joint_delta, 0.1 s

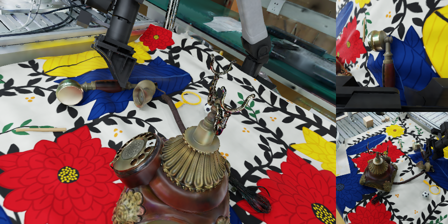R joints -30 127 92 -37 -26 4, 422 -157 33, 46 24 -86, -40 -80 -44, 62. Camera 765 254 369, -65 -46 -60, -69 69 22

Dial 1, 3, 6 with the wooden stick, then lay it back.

R491439531476487489501
